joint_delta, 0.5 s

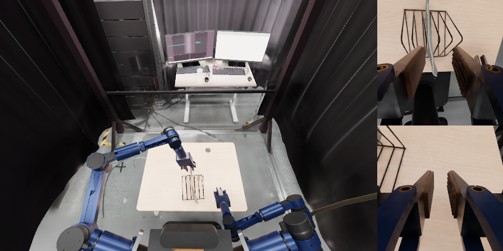R joints 128 -68 118 -13 -96 -77, 362 -193 125, 75 0 -66, 10 -99 11, 15. L joints -18 71 -67 67 -74 113, 425 4 307, 7 -21 -98, 4 -98 21, 31. Camera -90 -15 1304, 67 2 -75, 1 -100 -2

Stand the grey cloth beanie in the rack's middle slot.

R500500500500500500501 L499500502499499502501
